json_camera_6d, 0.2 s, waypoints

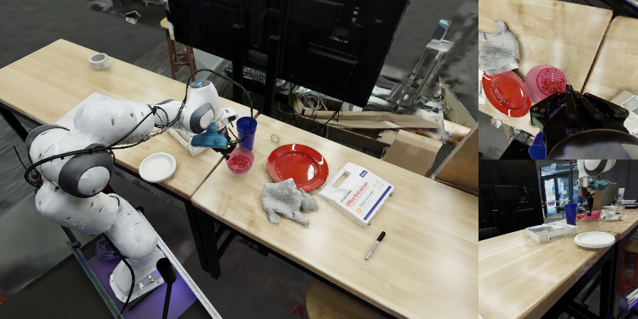R -50 -13 1157, 23 68 69, -92 -9 39, 3. Camera 959, 0 -65 -76
{"arm": {"position": [-0.050, -0.013, 1.157], "rotation": [-0.324, 0.723, -0.610, -0.919, -0.087, 0.386], "gripper": 0.003}}

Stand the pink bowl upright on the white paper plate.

{"arm": {"position": [-0.123, -0.031, 1.132], "rotation": [-0.297, 0.727, -0.619, -0.930, -0.073, 0.360], "gripper": 0.000}}
